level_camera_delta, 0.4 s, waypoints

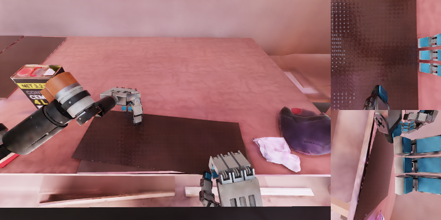R 150 526 220, -10 66 75, -39 67 -64, 0, tips -99 -76 127, -75 -73 99, -52 -91 98, -28 -107 93. L -139 546 456, -2 93 -36, -39 33 86, 101, tips -103 47 144, -132 167 143, -104 183 141, -73 195 139. Base. Head 0 47. Camera 603, 0 73 68, 100 -1 0

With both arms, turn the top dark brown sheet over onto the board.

R500500500t501500500i500500500m500500500r500500500 L500506488500500500502t500501500i500500500m500500500r499501500 B500500500 E500499
